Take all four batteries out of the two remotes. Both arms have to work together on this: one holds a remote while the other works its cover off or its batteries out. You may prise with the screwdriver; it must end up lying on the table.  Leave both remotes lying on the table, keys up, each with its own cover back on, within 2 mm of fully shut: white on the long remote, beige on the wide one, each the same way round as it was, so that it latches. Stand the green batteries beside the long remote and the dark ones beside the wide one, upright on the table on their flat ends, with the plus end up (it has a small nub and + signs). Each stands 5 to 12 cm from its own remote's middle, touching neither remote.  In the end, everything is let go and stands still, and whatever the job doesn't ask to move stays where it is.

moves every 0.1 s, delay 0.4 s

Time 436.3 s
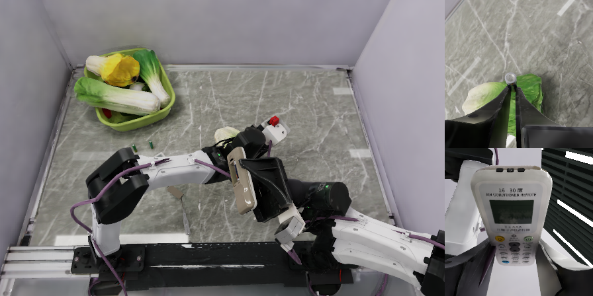C560 R508639318414451484548413512049 L533703376555541573567532432009

L523537472494507485500
L516530484496505488500
L511525491498503490500
L509511494499503492500
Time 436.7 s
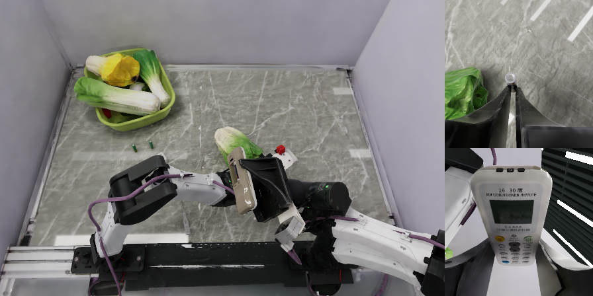C560 R508639318414451484548413512049 L544722362565540564563517425009

L508500495500503492500
L507494494500503494500
L507493494499503495500
L505496494499504496500
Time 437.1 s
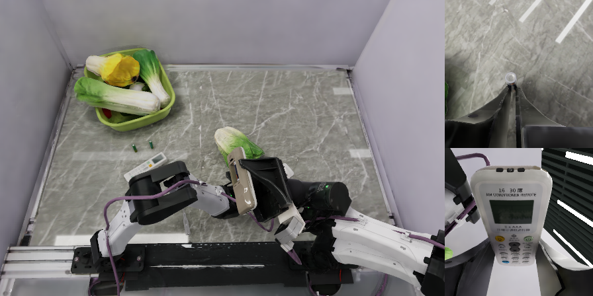C560 R508639318414451484548413512049 L547735358569539561563510423009

L505497494499504497500
L504497494499503497500
L503498495499502498500
L502499497
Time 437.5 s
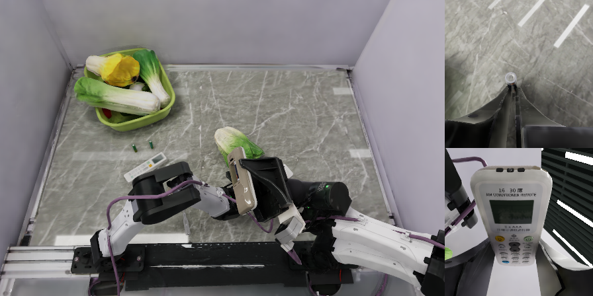C560 R508639318414451484548413512049 L548735358570536561563509423009

L501499498
hold
hold
hold
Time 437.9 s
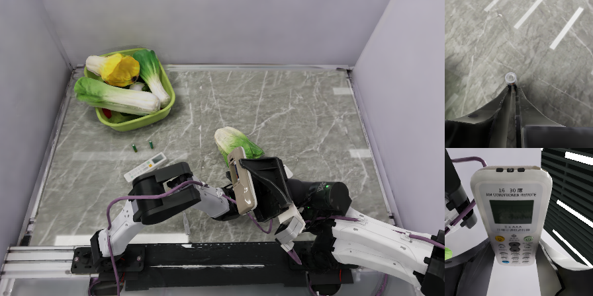C560 R508639318415451484548413512049 L549734356572535559561507421009

L499501501
L499503501
L499505501
L500506501499500500500
L499508501
L499511501
L499512501
